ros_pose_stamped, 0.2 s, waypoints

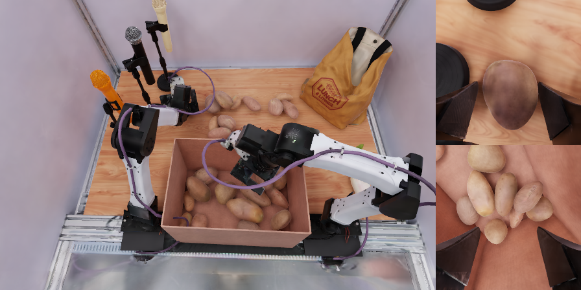R 100 -64 209, 19 28 -94, 85 -53 2, 89. L 481 243 22, 76 23 -61, 26 -96 -4, 91. Camera -200 15 947, 48 6 -88, 3 -100 -5
right_pose: {position: {x: 0.0996, y: -0.0644, z: 0.2086}, orientation: {x: -0.860, y: -0.479, z: -0.156, w: 0.076}}
right_gripper: {position: 0.0891}
left_pose: {position: {x: 0.4807, y: 0.2428, z: 0.0221}, orientation: {x: -0.890, y: -0.112, z: -0.435, w: 0.075}}
left_gripper: {position: 0.0907}

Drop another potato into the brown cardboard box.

right_pose: {position: {x: 0.0996, y: -0.0641, z: 0.2085}, orientation: {x: -0.860, y: -0.479, z: -0.156, w: 0.076}}
right_gripper: {position: 0.0889}
left_pose: {position: {x: 0.4809, y: 0.2427, z: 0.0223}, orientation: {x: -0.890, y: -0.112, z: -0.436, w: 0.075}}
